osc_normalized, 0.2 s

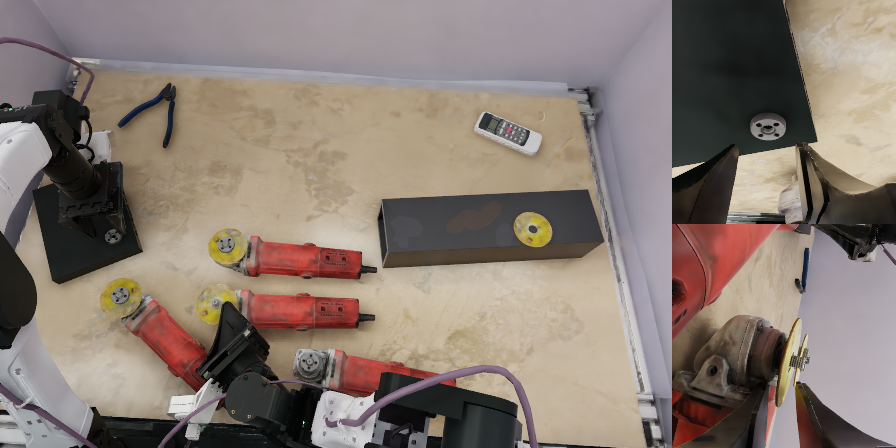R 213 138 78, 65 70 -29, 18 22 96, 19. L 368 371 61, 0 0 -100, 18 -98 0, 46. Camera 42 -24 822, 41 -1 -91, 3 -100 2

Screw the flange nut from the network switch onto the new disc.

[-0.055, -0.065, -0.001, 0.007, 0.000, -0.008, 0.58, 0.000, 0.000, 0.000, 0.000, 0.000, 0.000, 0.03]
